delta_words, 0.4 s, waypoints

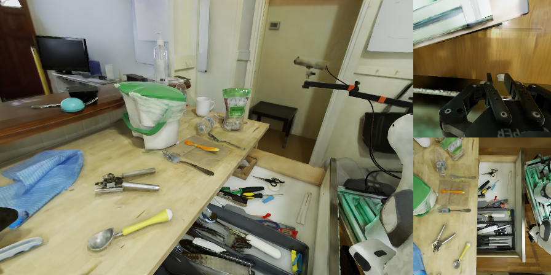R 347 536 198, 3 99 14, -50 14 -85, 29. Camera 410, 2 45 89, 100 -5 0

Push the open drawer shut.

R left 10 away 8 tipaway 0 close 1
